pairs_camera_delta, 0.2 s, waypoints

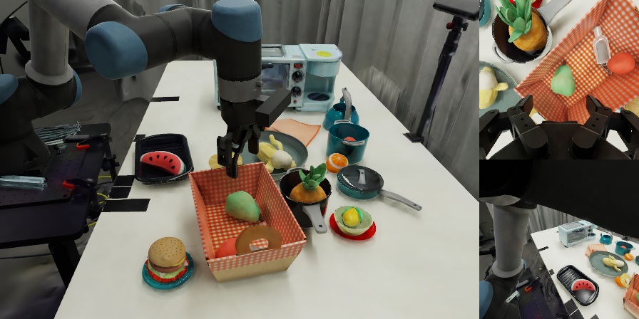R 8 4 701, 4 78 62, -50 56 -67, 80. Camera 542, 0 -84 -54

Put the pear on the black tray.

position x=-8 y=+0 z=-8 rotation rx=+0.3 ry=+0.6 rz=+0.2 grip=+1
